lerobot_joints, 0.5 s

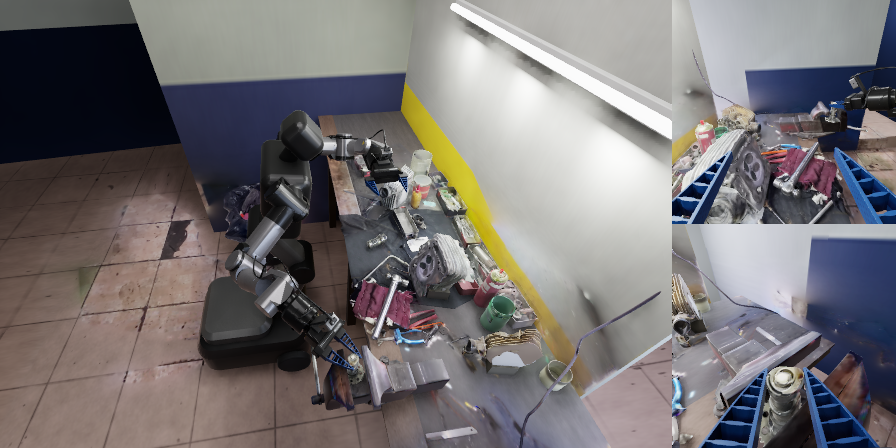R joints 40 -43 -82 -99 104 -46 78, 137 -789 172, 69 -66 -30, -68 -73 3, 35. L joints -83 26 -39 -89 -76 -32 -64, 370 -259 312, 3 -100 0, -100 -3 -1, 100. Camera 36 -1163 1060, 10 71 -70, 99 -14 0
{"right_j1.pos": 40.2, "right_j2.pos": -43.1, "right_j3.pos": -81.6, "right_j4.pos": -99.3, "right_j5.pos": 104.1, "right_j6.pos": -46.4, "right_j7.pos": 78.4, "right_grip.pos": 34, "left_j1.pos": -83.3, "left_j2.pos": 26.1, "left_j3.pos": -39.2, "left_j4.pos": -89.5, "left_j5.pos": -75.8, "left_j6.pos": -31.5, "left_j7.pos": -64.0, "left_grip.pos": 99}

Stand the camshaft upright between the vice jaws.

{"right_j1.pos": 38.9, "right_j2.pos": -46.6, "right_j3.pos": -81.3, "right_j4.pos": -93.3, "right_j5.pos": 101.9, "right_j6.pos": -45.9, "right_j7.pos": 74.5, "right_grip.pos": 0, "left_j1.pos": -83.3, "left_j2.pos": 26.1, "left_j3.pos": -39.2, "left_j4.pos": -89.5, "left_j5.pos": -75.8, "left_j6.pos": -31.5, "left_j7.pos": -64.0, "left_grip.pos": 100}
